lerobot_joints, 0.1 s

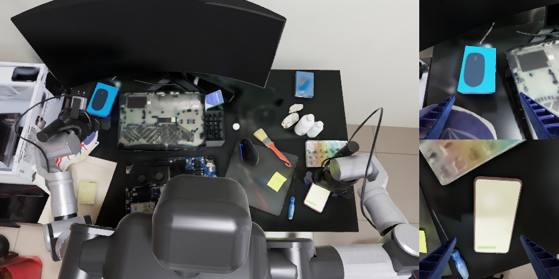R joints -15 -79 29 -94 -78 69 -55, 263 -454 50, 0 0 -100, -37 -93 0, 103. L joints -11 31 22 -93 44 59 114, 489 424 117, 76 -7 -65, -12 -99 -3, 103. Camera 37 -34 1210, 32 1 -95, 6 -100 1
{"right_j1.pos": -15.1, "right_j2.pos": -78.8, "right_j3.pos": 29.2, "right_j4.pos": -93.8, "right_j5.pos": -77.7, "right_j6.pos": 68.6, "right_j7.pos": -54.6, "right_grip.pos": 99, "left_j1.pos": -11.2, "left_j2.pos": 30.7, "left_j3.pos": 22.4, "left_j4.pos": -92.5, "left_j5.pos": 44.2, "left_j6.pos": 59.3, "left_j7.pos": 113.9, "left_grip.pos": 100}

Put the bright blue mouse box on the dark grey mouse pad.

{"right_j1.pos": -16.0, "right_j2.pos": -77.8, "right_j3.pos": 29.3, "right_j4.pos": -90.8, "right_j5.pos": -78.1, "right_j6.pos": 68.8, "right_j7.pos": -55.0, "right_grip.pos": 100, "left_j1.pos": -13.8, "left_j2.pos": 31.0, "left_j3.pos": 21.8, "left_j4.pos": -86.9, "left_j5.pos": 43.7, "left_j6.pos": 57.2, "left_j7.pos": 115.4, "left_grip.pos": 100}
